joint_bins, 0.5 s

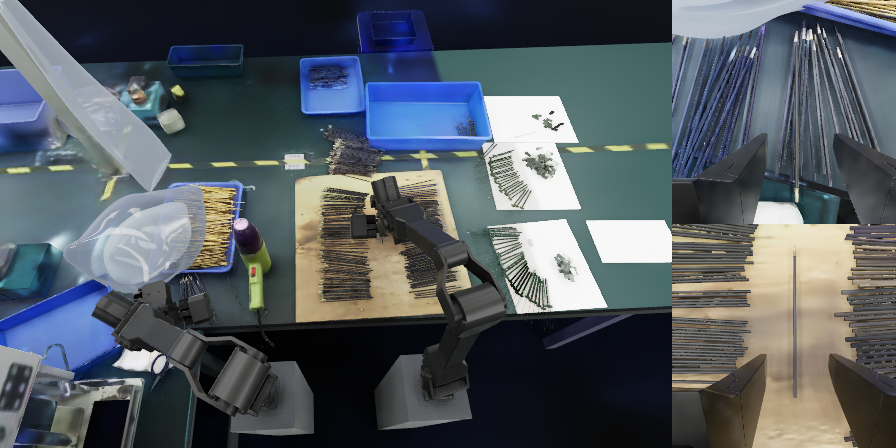R joints 14 100 60 -24 6 12, 389 -116 55, 45 0 -89, 0 -100 0, 39. L joints 61 77 38 -29 21 43, 184 401 55, 48 12 -87, 25 -97 0, 41. Camera -97 31 910, 51 -2 -86, -5 -100 -1

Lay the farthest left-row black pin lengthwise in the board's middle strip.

done
